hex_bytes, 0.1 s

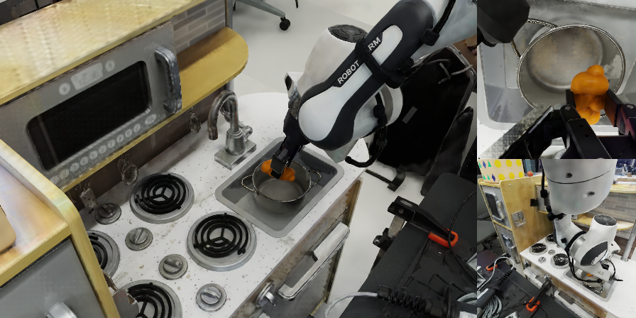R 90 699 679, -25 97 6, -53 -8 -84, 36. Camera 804, 0 70 71, 100 0 0

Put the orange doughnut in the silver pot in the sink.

800800800800800800FFD
